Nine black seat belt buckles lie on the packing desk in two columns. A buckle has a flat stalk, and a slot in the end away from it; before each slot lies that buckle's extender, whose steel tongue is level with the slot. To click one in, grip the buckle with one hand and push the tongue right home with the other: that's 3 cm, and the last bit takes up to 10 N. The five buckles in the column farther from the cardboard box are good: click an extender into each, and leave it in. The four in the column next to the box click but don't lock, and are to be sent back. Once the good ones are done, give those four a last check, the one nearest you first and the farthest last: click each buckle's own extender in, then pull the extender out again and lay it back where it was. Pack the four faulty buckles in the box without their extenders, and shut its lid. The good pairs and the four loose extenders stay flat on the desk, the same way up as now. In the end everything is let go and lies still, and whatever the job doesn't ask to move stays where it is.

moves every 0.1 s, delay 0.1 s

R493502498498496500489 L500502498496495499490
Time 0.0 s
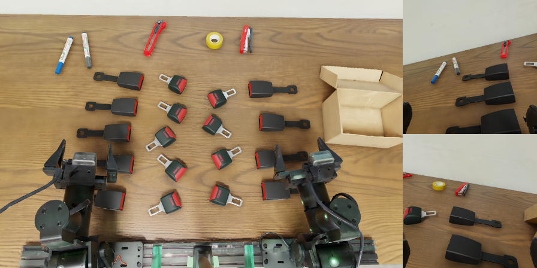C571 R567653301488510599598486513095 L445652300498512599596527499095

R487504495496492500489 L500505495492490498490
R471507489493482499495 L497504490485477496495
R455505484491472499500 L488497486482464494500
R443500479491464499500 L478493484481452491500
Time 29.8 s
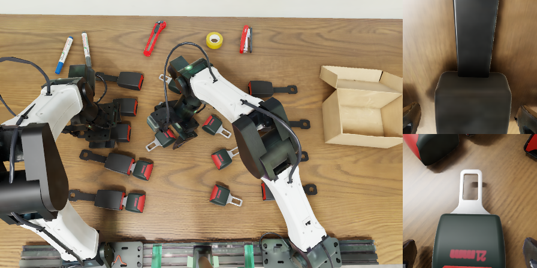C571 R485693316449575458438503578084 L451692319521598498503501600080

R500500500500500500460 L500500500500500500460
R499499501500500500460 L500500500500500500460
R500499500500500500460 L500500499500500500460
R499499501501500500460 L500500499500500500460
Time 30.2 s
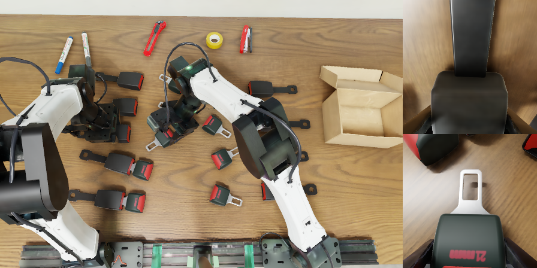C571 R485693316449575457438503578050 L451692319521598498503501600050

R499499501501500500460 L500500499500500500460
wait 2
R499498500500503500490
R497497499500507500490 L500500499500501500490
R495496497500516500490 L500500499500503500490
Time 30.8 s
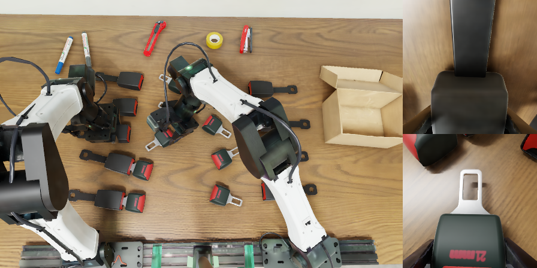C571 R485693316448574458439502580050 L451692319521598498503501600050

R494495495500523498490 L500500499500504500490
R495495492498529496490 L500500500500506500490
R494495489495532494490 L500500500500508500490
R493496486494533494490 L500500501500509500490
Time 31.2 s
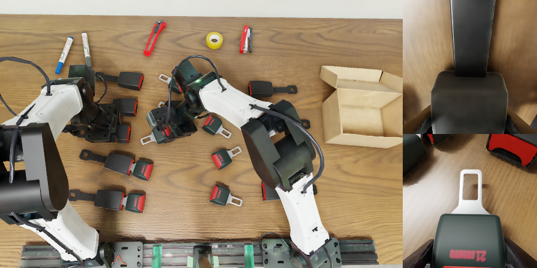C571 R483692318436573475460496591050 L451692319521598498506501600050

R492497484493534494490 L500500502500509500490
R493498485493535495490 L499500503500509501490
R494500488494535495490 L499500504500508501490
R496501490494530495490 L499500505500506501490
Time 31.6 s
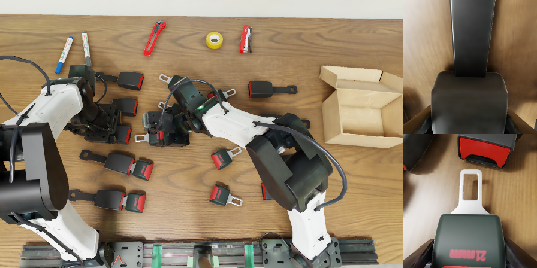C571 R479692316432573496491497600050 L451692319521598497514500599050

R499501493495524495490 L499500505500505501490
R501501495497516496490 L499500505500503501490
R502500495499509497490 L499500506
R503500495500505497490 L499500506
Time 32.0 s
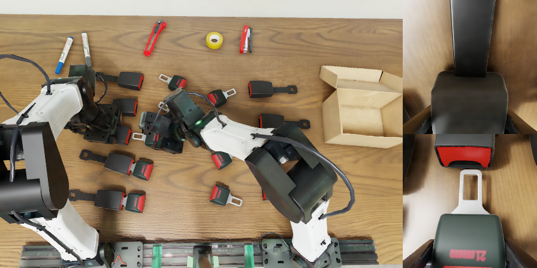C571 R477693315434575506511502599050 L451692318521598496518500598050

R503500495501503497490 L499500505
R503500495501502497490 L498500504
R503500495501502497490 L498500504
R503500495 L498500503
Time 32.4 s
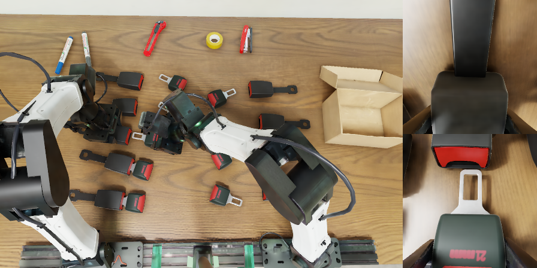C571 R477693315435575508515502599050 L451692318521598494519502598050

R502500496 L499500503
R502500497 L499500502
R501500498 L499500502
L499499501
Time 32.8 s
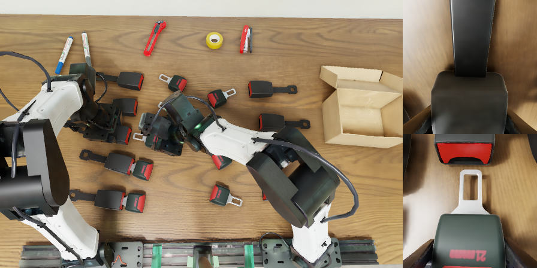C571 R478693314436576510517501599050 L451692319521598494519501598050

L499500501
L498500501
L499500501
L499500501
R497499500
R494499500500499501490
R492498500
R489498499
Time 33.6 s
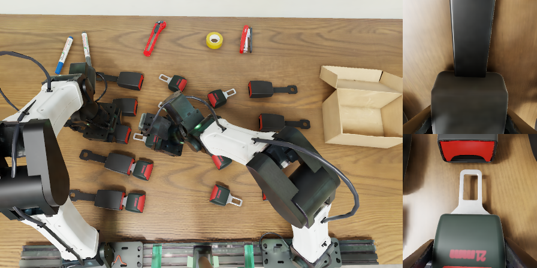C571 R478693314436576510517501599050 L450692319520598495519501598050

R482498499501499503490
R475498499501499505490
R472498502500499505490
R472498507500500506490
R472495511501500507490 L505499498499500498490
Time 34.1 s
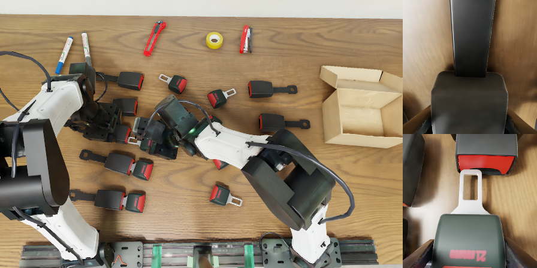C571 R474693311436576509515501599050 L450692319520598495519501598050

R469492511502499508490 L510499496499501495490
R471492510502499507490 L511499496498500495490
R474492509502499507490 L512500495498500494490
R476492508502499506490 L514500494498501493490
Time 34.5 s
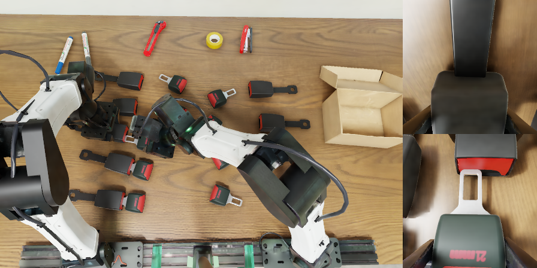C571 R472693312435575509515502599050 L448692320517598496519500598050

R477492507502499506490 L515500494498501493490
R477492508502499506490 L515500494498501493490
R477492507502499506490 L515500493498501493490
R477492507502499506490 L515500494498501493490
R477492508502499506490 L514500495498501493490
R477492507502499506490 L514500496499501493490
R477492507502499506490 L514500496499501493490
R477492508502499506490 L514500496499500493490
R477492508502499506490 L514500496499501493490
R477492507502499506490 L514500496499501493490
R477492508502499506490 L514500496499501493490
R477492508502499506490 L514500496499500493490
R477492508502499506490 L514500496499500493490
R477492508502499506490 L514500496499501493490
R500500500500500500490 L500500500500500500490
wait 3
R501500501 L502500499
R504500502 L502500499500500499490
R511500503500500500490 L504500498499500498490
R517500505500500499490 L505500498
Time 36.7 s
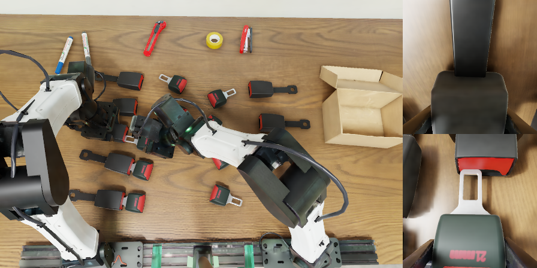C571 R472693312435576509515502599050 L449692320517598496519500598050

R517500506 L503500498500500498490
R515500508 L500500498
R512500508 L496500499
R509500508 L496500498
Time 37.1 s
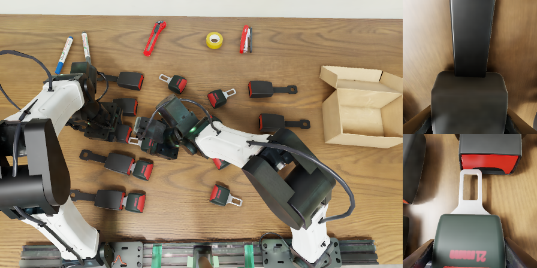C571 R475693311436576507514502599050 L451692320520598495520500598050

R508500508 L496500498
R507500509 L496500498
R507500509 L496500498
R507500508 L496500498
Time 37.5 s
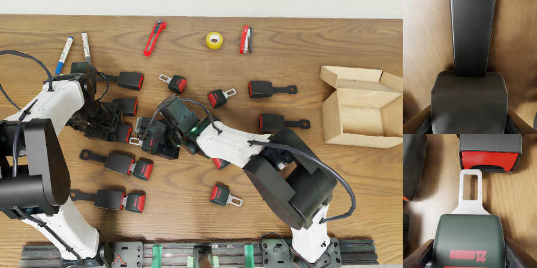C571 R475693311435576507513502599050 L451692320520598495520500598050

R506500508 L496500498
R504500506 L497500498
R502500504 L498500498
R501500503 L498500499
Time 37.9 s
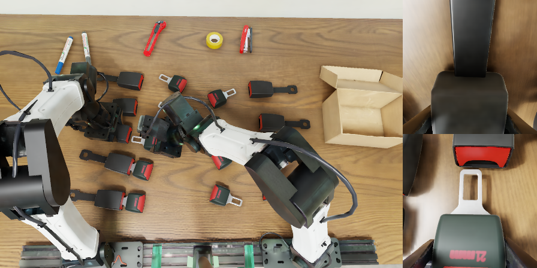C571 R477693312435576507513502599050 L451692320520598496520500598050

R500500502 L498500500
R500500502
R500500502
R500500502 L498500500
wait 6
R500500501501501500514 L499500500499500500514
R500500502501501500513 L499500500499500500514
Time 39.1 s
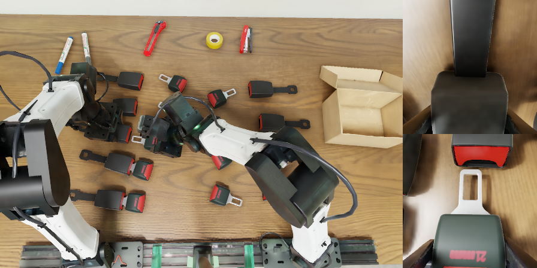C571 R477693312435576507514502599051 L451692320520598496520500598050

R500500501501501500511 L499500500500500500512
R495496497 L499500503
R493495494499497503500 L499500503
R494496494499497503500 L499499503
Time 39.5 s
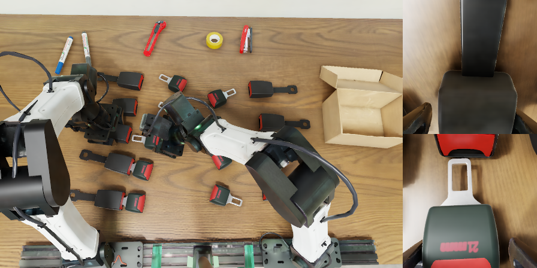C571 R479694314438578511517500599062 L451693319521598494520502598062

R494496494499497502500 L499499503
R495496495498498502500 L499499503
R496497496 L499499503
R497497497 L500499503
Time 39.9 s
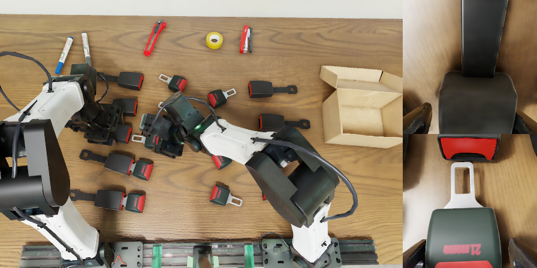C571 R478693314437577510516500599062 L451693319521598494519502598062

R498498498 L500499502
R499498500 L500499502
R499498500 L500499503
L500499502
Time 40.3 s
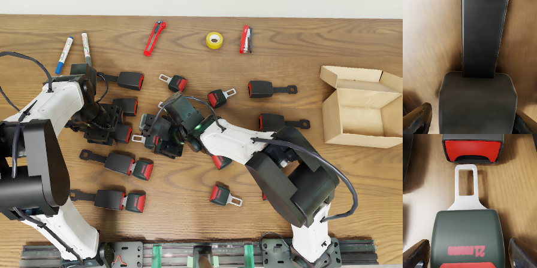C571 R478693313436576509516502599062 L451693319521598494519502598062

R499498501 L500499502
R499498501 L500499502
R499498501 L500499502
R499498501 L500499502
R499498501 L500499502
R499498501 L500499502
R499498501
R499498501
R499498501
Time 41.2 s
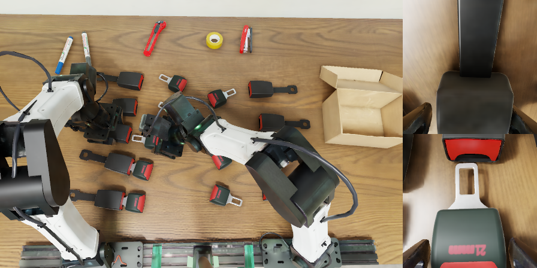C571 R478693313436576509516502599062 L451692319521598495519501598062

R499498501
R499498501501500500460 L500500500500500500460
R499498501501500500460 L500500500500500500460
R499498501501500500460 L500500500499500500460
R499498501501500500460 L500500500499500500460
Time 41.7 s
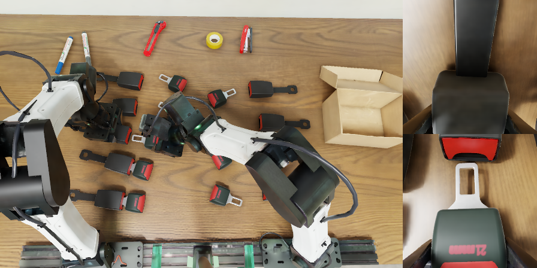C571 R478693313436577509516502599051 L451692319520598495519501598050

R499498502501500500460 L500500500500500500460
R499498502
R499498501
R499498501
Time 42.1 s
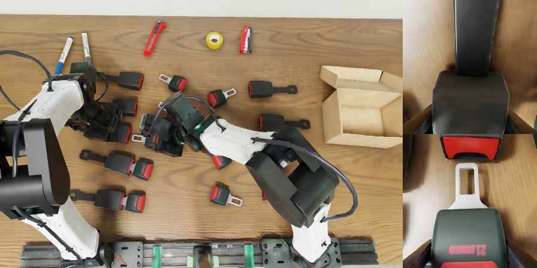C571 R478693313436577509516502599051 L451692320520598495519501598050

R499498500
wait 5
R497499501
R494499500500501501490 L499500499
R493498500
R494500500500503501490
R489500502500505503490
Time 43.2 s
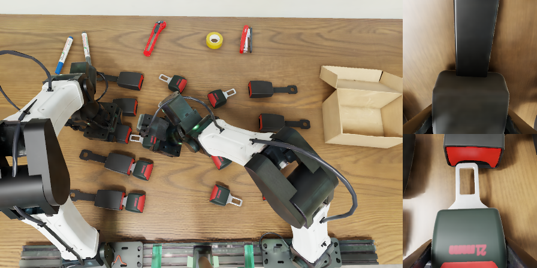C571 R476692313436576510516501599051 L451692320520598495519501598050

R484502503500506504490
R482504502499505503490
R479505503499503503490 L502500499
R477503503499501504490 L508500498499501498490
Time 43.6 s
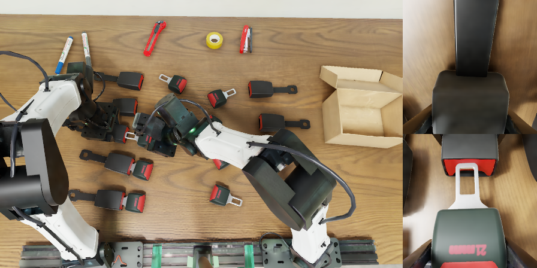C571 R473691314435575514520499598051 L449692320519598496518501598050

R474500503500499505490 L512500497498501496490
R479501503500499505490 L512500497499501495490
R480501502500499505490 L514500497498501495490
R482501502500499504490 L516500497498501494490
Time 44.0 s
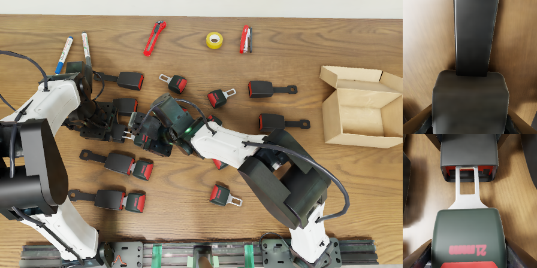C571 R471691314435574514521500598051 L448692320518598496518501598050

R483501502500499504490 L516500497498501494490
R483500502500499504490 L516500496498501494490
R483500501500499504490 L517500496498501493490
R483500501500499504490 L517500496498501493490
R483500502500499504490 L517500496498501493490
R483500501500499504490 L517500496498501493490
R483500501500499504490 L517500497498501493490
R483500502500499504490 L517500496498501493490
R484500501500499504490 L517500497498501493490
R483500501500499504490 L517500497498501493490
R483499501500499505490 L518500496498501493490
R482498501501498506490 L519500496498502492490
R482498501501498506490 L519500496498502492490
R482499501501498506490 L519500496498501492490
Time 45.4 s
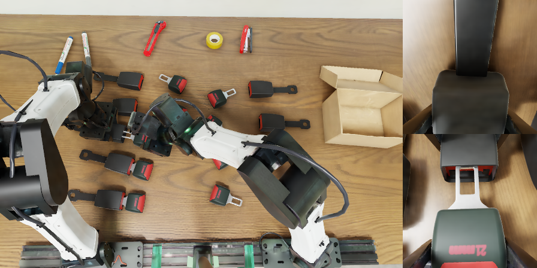C571 R470691315434574514521500598051 L447692320517598496518501598050

R483499500500498506490 L520500496498501492490
R483499500500498505490 L520500496498502492490
R483499500500498505490 L520500495498502492490
R483498500500498505490 L520500495498502492490
R483498500500498505490 L520500496498502492490
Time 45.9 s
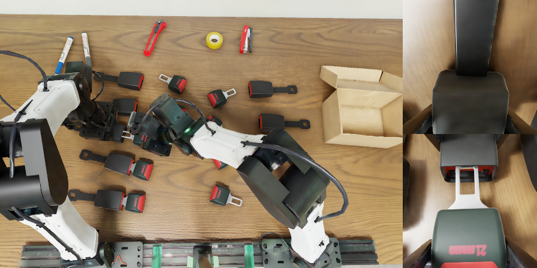C571 R470691315434574514521500598051 L447692320517599496517501598050

R484498500500499505490 L520501495498501492490
R484498500500499505490 L521501495498501491490
R485498500500498505490 L521501495498501491490
R486498500500498504490 L522501495498502491490
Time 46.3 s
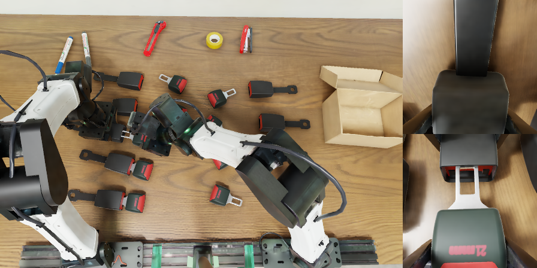C571 R470691315434573514521500598051 L447692321516599497517501598050

R486498499500498504490 L522501495498502491490
R485497500500498504490 L522501495498502491490
R486497500500498504490 L522501495498501491490
R485497500500498504490 L522501495498501491490
R485497500500498504490 L522501495498502491490
R485497500500498504490 L522501495498502491490
R485497500500498504490 L522501495498502491490
R500500500500500500490 L500500500500500500490
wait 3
R503501499500499500490 L503500499
R507502499500498499490 L505500499500500498490
R516504498499497497490 L508501498499501497490
R525506496498495496490 L511501497499501496490
R527506495498495496490 L512501497499501496490
R526505494498495497490 L513501497499501495490
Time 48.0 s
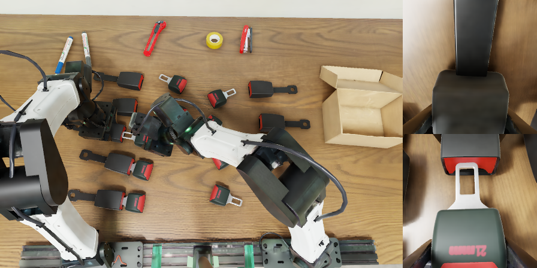C571 R471692315435575513519500598051 L447692320516599496518501598050

R522505494498497497490 L511501498499501496490
R518505494498498497490 L507501498499500496490
R516505494498499498490 L505501499
R515505494497499498490 L504501499
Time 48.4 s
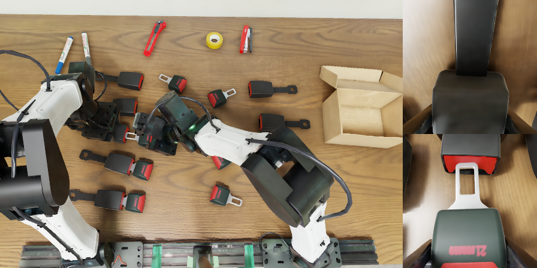C571 R473692315435575511516499599051 L449692320518598496519501598050

R515505494497499498490 L504501499
R514505495497499498490 L504501499
R512505495
R509505497
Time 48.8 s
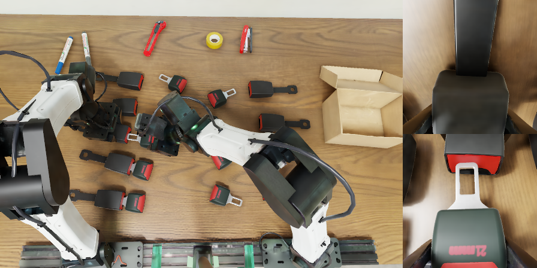C571 R475692314435575510515500599051 L450692320521598495519501598050

R507504499 L497501500
R504503501 L497501500
R502501501 L497501500
L497501500
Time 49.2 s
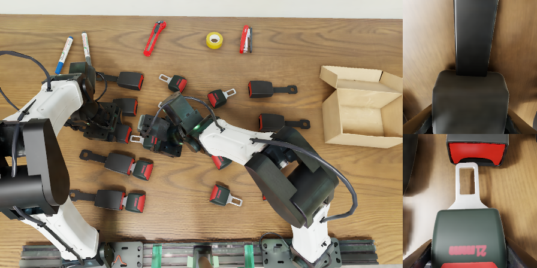C571 R477693313436576508515502599051 L451692320522598495519500598050

L497501500
L497501500
L497501500
L497501500
R501501500501501500514 L498501500500500501514
R501501500501501500513 L498501500500500501514
R500500501501500500511 L498500500500500501512
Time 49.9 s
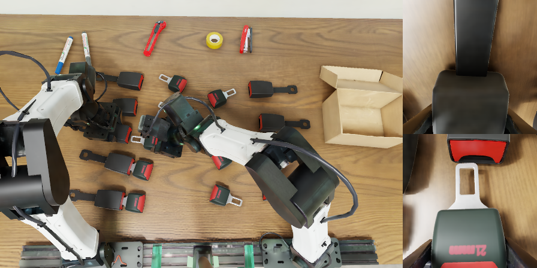C571 R477693313436576508515502599051 L451692320522598495519500598050

R499501502
R499502502
R499502502
R500502502
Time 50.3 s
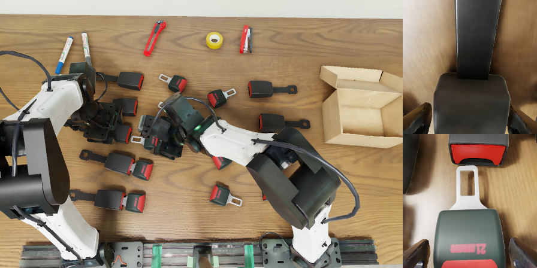C571 R477692313436576508515502599063 L451692320521598495519501598062

R499502502
R499502501
R499502501
R500502501
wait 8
R499501500499500500460 L500500501501500500460
R499501500499500500460 L500500501501500500460
R500501500499501499460 L500499500500500500460
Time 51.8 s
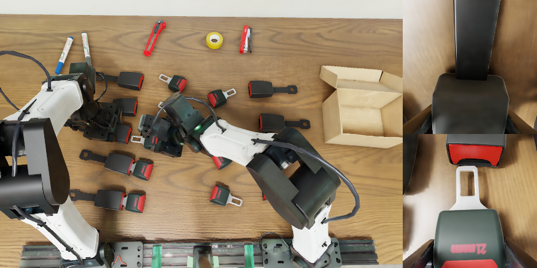C571 R477692313436576509515501599050 L451692320521598495519501598049

R500501500499501499460 L500499499500500500460
R500501500500500500460 L500500500501500500460
hold
hold
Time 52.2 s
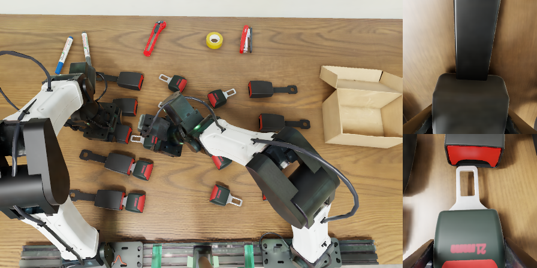C571 R477692313436576509515501599050 L451692320521598495519501598050

hold
hold
hold
hold
hold
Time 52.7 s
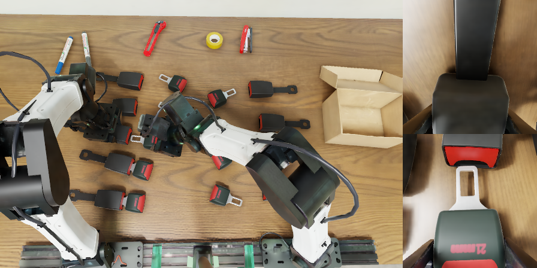C571 R477692313436576509515501599050 L451692319521598495519501598050

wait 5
R501501499
R498501498499502500490 L499500501
R495500498499504500490 L497500501500500502490
R489500497499506501490 L498500501
R484500497500509503490 L498500501
R481500496499507503490 L497500501
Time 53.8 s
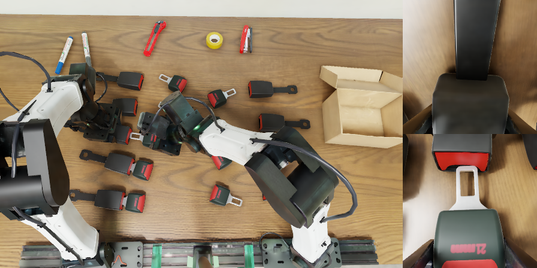C571 R476692315435575513519500598050 L451692319521598495519501598050

R481501495498504502490 L497500501
R479497497499501503490 L502500499499500499490
R475494498501499504490 L507500498499500497490
R478494497501499503490 L508500499499500496490
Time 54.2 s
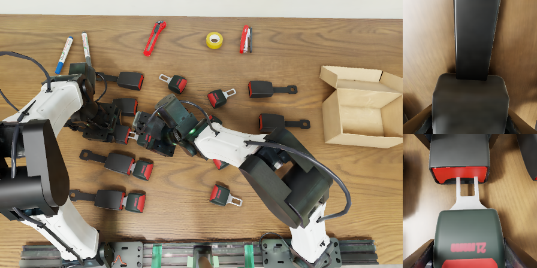C571 R472692315434573515523501597050 L450692319519598495519501598050

R483495496501499503490 L507500499499500497490
R486494496 L508500499499500496490
R486495496 L508500499499500496490
R486495496 L508500499499500496490
R486495496 L508500499499500496490
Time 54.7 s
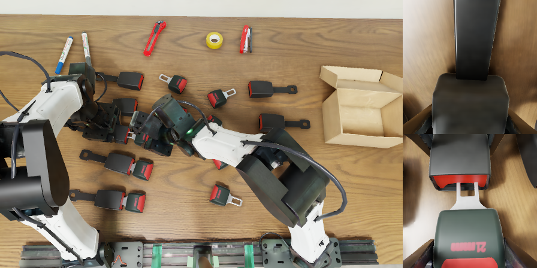C571 R471692315433573516523500597050 L450692319519598496519501598050

R487495497 L508500499499500496490
R491495498 L508500499499500496490
R494495499 L508500499499500496490
R495495499 L507500500499500497490
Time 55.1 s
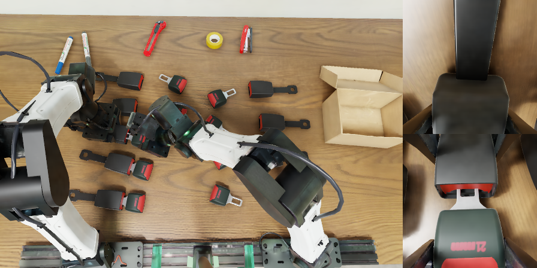C571 R469692315433572516523501597050 L450692319519598496519501598050

R495495499 L507500500499500497490
R496495499 L507500500500500497490
R496496500 L507500500500500497490
R498496500 L506500501
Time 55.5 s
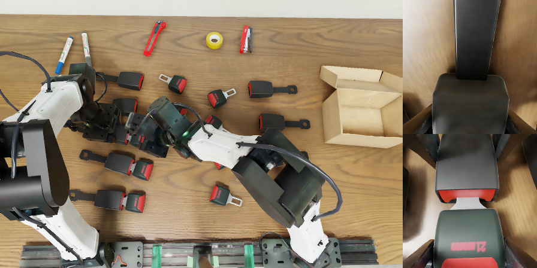C571 R468692315432572516523500597050 L450692319519598495519501598050

R498496500 L505500501
R498496500 L505500501
R498496500 L505500501
R498496500 L505500501
R498496500 L505500501
R498496500 L505500501
R498496500 L505500501
R498495500 L505500501
R498496500 L505500501
R502499500499500497523 L501500502501501499528
R505503500498501492523 L496500503501500501528
